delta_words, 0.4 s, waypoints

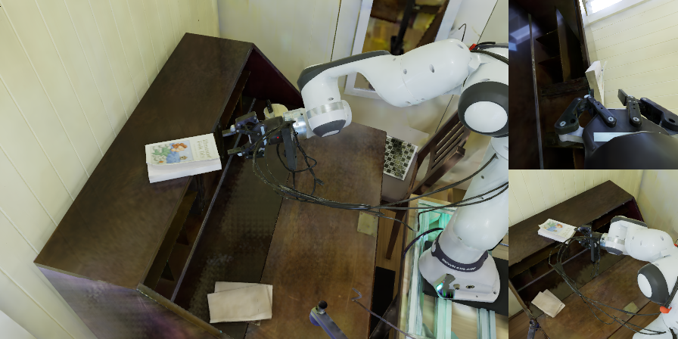R -74 849 801, -97 17 -18, -21 -95 23, 60. Camera 1137, 0 77 64, 100 0 0

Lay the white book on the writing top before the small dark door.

R right 17 down 31 tipaway 14 cw 1 tipleft 10 close 1
